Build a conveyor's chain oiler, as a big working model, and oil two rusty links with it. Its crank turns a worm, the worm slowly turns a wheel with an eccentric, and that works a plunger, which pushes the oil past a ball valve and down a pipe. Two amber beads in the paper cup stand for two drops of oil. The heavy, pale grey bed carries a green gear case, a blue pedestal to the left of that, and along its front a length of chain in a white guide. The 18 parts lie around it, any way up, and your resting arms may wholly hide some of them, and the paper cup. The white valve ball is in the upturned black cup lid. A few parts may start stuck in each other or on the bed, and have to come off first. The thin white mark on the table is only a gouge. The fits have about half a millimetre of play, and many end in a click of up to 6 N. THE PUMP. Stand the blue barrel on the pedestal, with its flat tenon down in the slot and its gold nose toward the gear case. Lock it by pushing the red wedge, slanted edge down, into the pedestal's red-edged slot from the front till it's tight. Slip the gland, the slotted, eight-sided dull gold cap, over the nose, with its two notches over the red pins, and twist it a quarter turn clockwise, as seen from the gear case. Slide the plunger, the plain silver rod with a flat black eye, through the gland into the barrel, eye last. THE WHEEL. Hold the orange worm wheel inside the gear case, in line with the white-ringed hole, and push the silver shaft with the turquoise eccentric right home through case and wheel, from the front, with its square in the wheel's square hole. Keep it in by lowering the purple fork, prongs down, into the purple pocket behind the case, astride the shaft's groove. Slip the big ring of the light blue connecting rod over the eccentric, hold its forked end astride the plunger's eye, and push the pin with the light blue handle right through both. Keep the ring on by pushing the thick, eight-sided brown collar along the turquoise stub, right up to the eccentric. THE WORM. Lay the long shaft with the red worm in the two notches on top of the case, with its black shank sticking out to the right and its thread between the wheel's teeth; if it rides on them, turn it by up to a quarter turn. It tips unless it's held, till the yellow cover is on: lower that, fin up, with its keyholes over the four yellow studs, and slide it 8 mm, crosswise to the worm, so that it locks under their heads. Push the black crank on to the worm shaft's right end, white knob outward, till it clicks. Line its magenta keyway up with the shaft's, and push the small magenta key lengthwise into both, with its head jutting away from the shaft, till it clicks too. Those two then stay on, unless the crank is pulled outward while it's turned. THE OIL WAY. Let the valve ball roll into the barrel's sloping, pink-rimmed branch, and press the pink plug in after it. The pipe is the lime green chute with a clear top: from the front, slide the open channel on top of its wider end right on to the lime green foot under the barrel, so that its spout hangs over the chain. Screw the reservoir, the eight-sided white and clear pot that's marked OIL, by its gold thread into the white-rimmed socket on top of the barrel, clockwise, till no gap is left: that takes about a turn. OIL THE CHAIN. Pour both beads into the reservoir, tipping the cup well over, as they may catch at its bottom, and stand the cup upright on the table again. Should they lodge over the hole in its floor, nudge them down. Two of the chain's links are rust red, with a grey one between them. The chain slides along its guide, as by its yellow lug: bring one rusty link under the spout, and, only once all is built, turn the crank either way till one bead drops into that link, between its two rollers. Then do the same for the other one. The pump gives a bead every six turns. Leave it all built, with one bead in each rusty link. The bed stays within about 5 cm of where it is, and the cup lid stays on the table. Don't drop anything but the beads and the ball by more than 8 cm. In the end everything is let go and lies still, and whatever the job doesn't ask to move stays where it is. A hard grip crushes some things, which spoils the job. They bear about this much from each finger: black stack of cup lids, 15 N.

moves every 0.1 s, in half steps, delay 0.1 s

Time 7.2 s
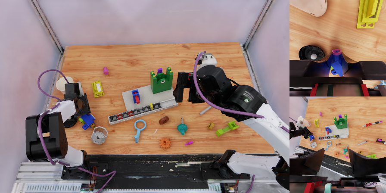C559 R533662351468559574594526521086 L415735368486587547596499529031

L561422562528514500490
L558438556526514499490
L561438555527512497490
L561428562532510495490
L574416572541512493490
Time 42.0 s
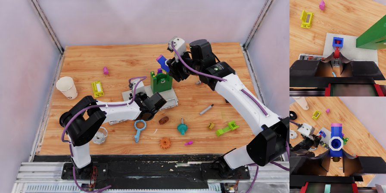C559 R524673384441554560567491574034 L484723377468549581592495539016

L492508477489500496490
L498514476493506496490
L503520474495510497490
L509518475499510497490
L516518477500508500490
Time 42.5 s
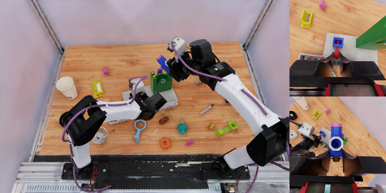C559 R524673384441554560567491574034 L484723377468549581592495539016

L516512475499502502490
L517506473499498502490
L511502472494494499490
L505498471489492496490
L502502469486498492490
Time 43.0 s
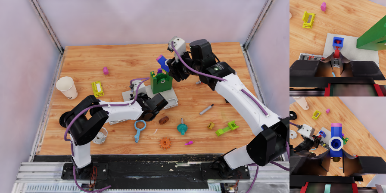C559 R524673384441554560567491574034 L484723377465547581591496541016

L496506466483502490490
L496508466483504493490
L504510465486506492490
L508512465491508495490
L510512466493510496490
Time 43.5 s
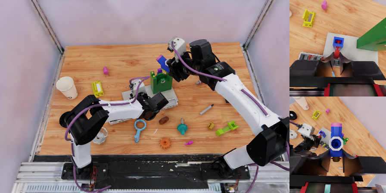C559 R524673384441554560567491574034 L484723377465548580590496542017

L510512466493510496490
L510512466490510497490
L510512466489508499490
L510512466489508499490
L509512468489508499490
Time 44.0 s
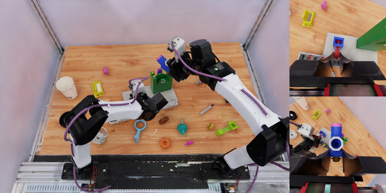C559 R524673384441554560567491574034 L484723377465548581591494542017

L510512466489508499490
L510512466489508499490
L510512466489508499490
L510512466489508499490
L510512466489508499490
L510512466489508499490
L510512466489508499490
L510512466489508499490
L502502476492500498490
L494494483492490498490
L491500479490496497490
L490508476489500496490
L496516475493506496490
L503522474495510497490
L509520475498508499490
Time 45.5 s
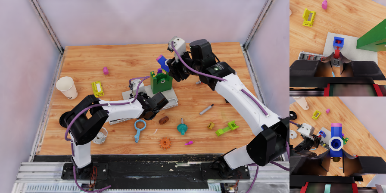C559 R524673384441554560567491574034 L484723377465549580590494543017

L516518477502506501490
L518512476499502502490
L517504473498498503490
L511500472494494499490
L505496471488492493490
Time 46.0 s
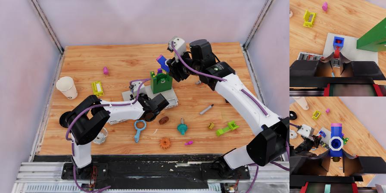C559 R524673384441554560567491574034 L484723377463546581590495544017

L505496471489496491490
L502500469486500492490
L496504466485504494490
L495506465483506493490
L501508466487508495490
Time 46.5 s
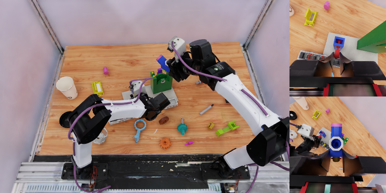C559 R524673384441554560567491574034 L484723377461547579588494546018

L505510466489510496490
L510512466491510500490
L510512466491510500490
L509512468491510500490
L509512468491510500490
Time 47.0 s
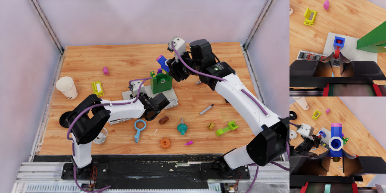C559 R524673384441554560567491574034 L484723377462548579588493546018

L510512466491510500490
L510512466489510499490
L510510466489510499490
L510510466489510499490
L509510468489510499490
L509512468489510499490
L510510466489510499490
L510510466489510499490
L509510468489510499490
L509510468489510499490
L505508475491506500490
L504506481494504499490
L501504487
L499504493496502500490
L498502495498500499490
L498502495497502501514
L498502495497502501507
L499504493497502501506
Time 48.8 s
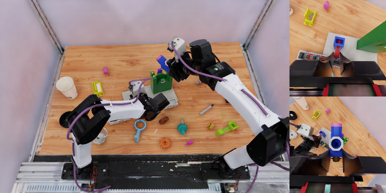C559 R524673384441554560567491574034 L484723376463548579589493546022

L497498498
L496494500
L495494502
L493494501
L493494505502510505500
L495492509499520506500
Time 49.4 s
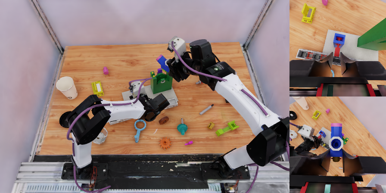C559 R524673384441554560567491574034 L484725375464551578589495545025

L500486516499530506500
L508474523498536503500
L511474522499528502500
L511474522500518500500
L510476519504510498500
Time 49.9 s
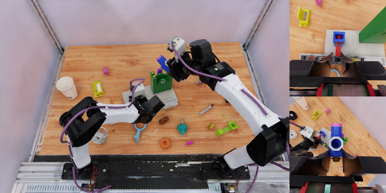C559 R524673384441554560567491574034 L483726375473552581595501531025

L509476517503506495500
L507478516504504493500
L507478516505502491500
L507478513505502491500
L507482508504502493500
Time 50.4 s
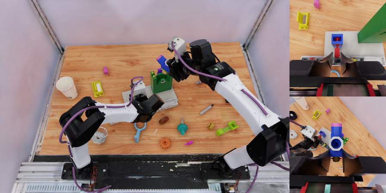C559 R524673384441554560567491574034 L484725376475551582596502528025

L505492503
hold
L498506499
L497506498
L498504499
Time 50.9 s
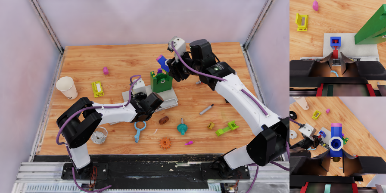C559 R524673384441554560567491574034 L485723377477551583596498527025

L498504499
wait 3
L497500501499498502500
L495498502501496503500
L495498502
L495498502
L495498502
L496498502
L496498502502498501476
L498496503502498501476
L500496504503498499484
L500496504503498499486
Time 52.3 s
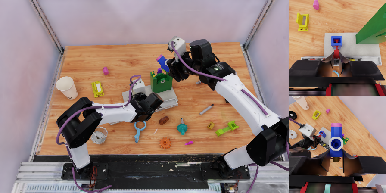C559 R524673384441554560567491574034 L484723377477551583596500527015

L500496504502498501486
L500496504502498501486
L500496504
L501496503
L501496503
L501496503
L499496502
